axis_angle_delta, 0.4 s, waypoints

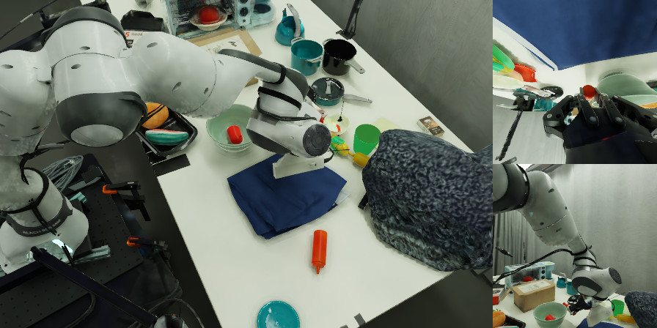R 638 20 75, 10 69 -72, -99 16 1, 30. Camera 255 -604 929, 25 53 -81, 91 -42 0

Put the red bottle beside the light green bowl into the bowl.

position: -0.4 0.2 4.8; rotation: -0.83 0.56 0.02 5.0; gripper: 0.0
